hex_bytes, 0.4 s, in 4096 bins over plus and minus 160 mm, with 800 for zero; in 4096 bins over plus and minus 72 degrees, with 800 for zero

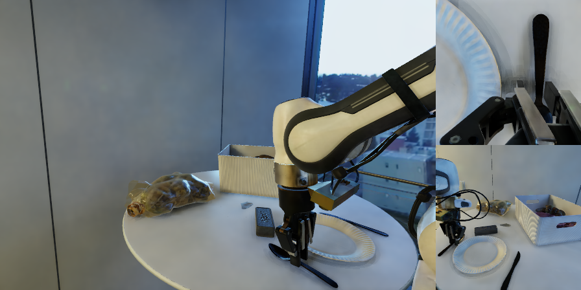R 191 319 443, 10 99 -8, -75 2 -67, 29. Camera 338, 0 15 99, 100 -3 0

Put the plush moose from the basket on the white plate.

7DB7B45EB8027EF7CA9DE
